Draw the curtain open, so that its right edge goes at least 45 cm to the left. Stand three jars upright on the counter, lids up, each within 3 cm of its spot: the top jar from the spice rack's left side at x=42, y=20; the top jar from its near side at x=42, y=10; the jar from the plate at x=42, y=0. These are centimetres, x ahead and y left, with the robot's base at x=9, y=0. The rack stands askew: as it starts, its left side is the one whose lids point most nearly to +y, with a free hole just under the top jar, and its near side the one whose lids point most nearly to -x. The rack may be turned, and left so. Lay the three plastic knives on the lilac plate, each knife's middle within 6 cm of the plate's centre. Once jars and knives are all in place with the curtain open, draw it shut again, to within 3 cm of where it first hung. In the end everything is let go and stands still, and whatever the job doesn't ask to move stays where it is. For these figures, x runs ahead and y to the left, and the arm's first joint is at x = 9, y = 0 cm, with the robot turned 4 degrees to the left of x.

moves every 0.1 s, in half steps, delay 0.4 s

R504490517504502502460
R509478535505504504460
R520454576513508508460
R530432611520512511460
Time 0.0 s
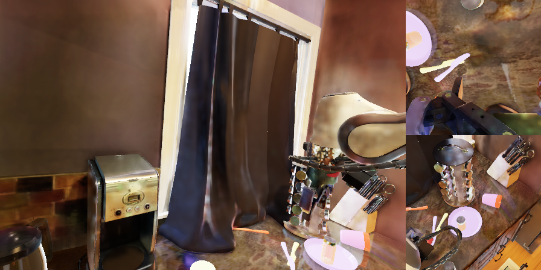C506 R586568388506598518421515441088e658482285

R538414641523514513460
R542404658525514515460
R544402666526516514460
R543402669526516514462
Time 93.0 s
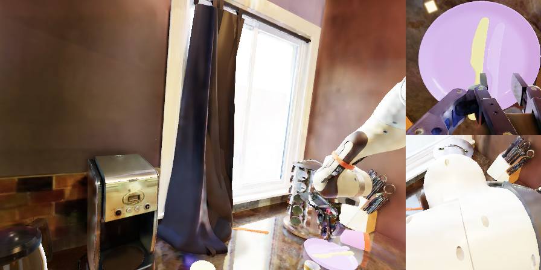C506 R633617444505600503489497599034e631476354

R337526585493520500500
R341526594493520500500
R363528604493518500500
R383528612493516500500e436590590
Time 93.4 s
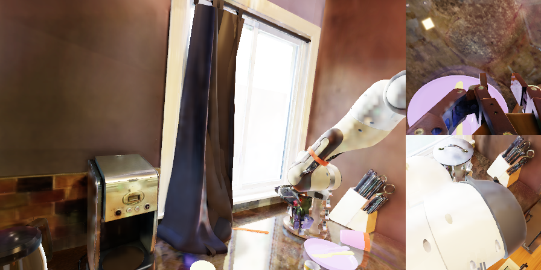C506 R605616452502600503495497600034e622480359

R416528596493514497500e452580579
R439528578493514497500
R468526549493512497500
R484522526493508497500
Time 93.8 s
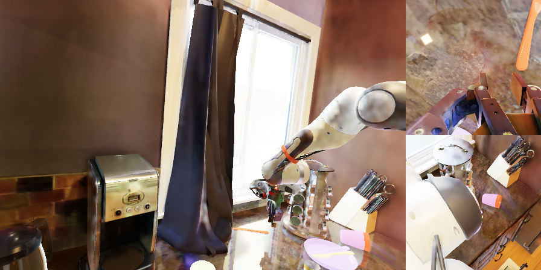C506 R583617465499600503501497600034e612487367

R492518510493506497500
R494514502492506498500
R496512498492506498500
R495512496494506499500
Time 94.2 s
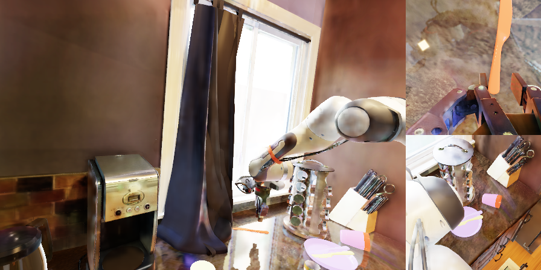C506 R576619475499600503504497600034e608494373

R496512498494506499500
R497512499
R498508501
hold
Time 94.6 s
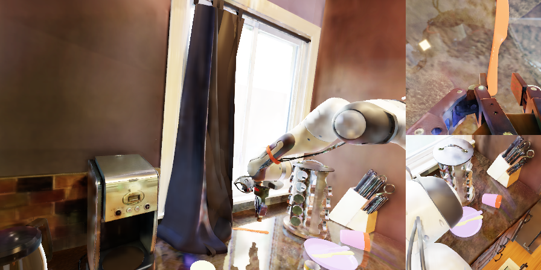C506 R576619475499600501505499600034e607495375

hold
hold
R501496497
R501496497
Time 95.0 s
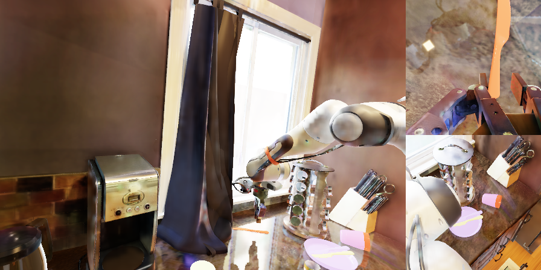C506 R576621475500600499507501600034e607497376

R501496497
R501496497
R501496497
R501498497
R501498497
R501516502
R503534505
R505552507
R504562509
R502562513
R498554518506498501500
